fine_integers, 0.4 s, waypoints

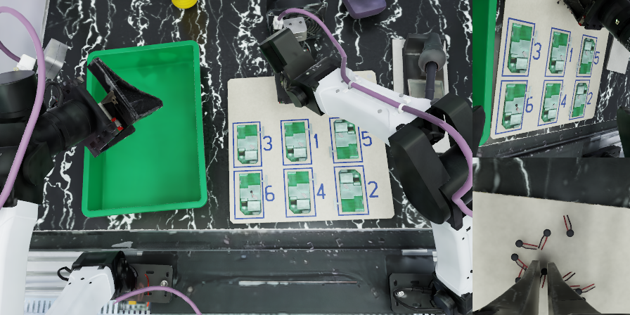R 417 -22 24, 58 10 -81, 17 -98 0, 4. L 258 228 257, 68 -41 -61, 19 -71 68, 87. Camera 3 11 850, 29 9 -95, 4 -100 -8
41684,-2162,2434,-29265,-2541,-9463,364,25782,22758,25686,22919,5771,8165,8681

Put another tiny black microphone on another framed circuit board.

38471,1077,9033,-28826,-2256,-9921,136,25802,22753,25713,22913,5760,8181,8754
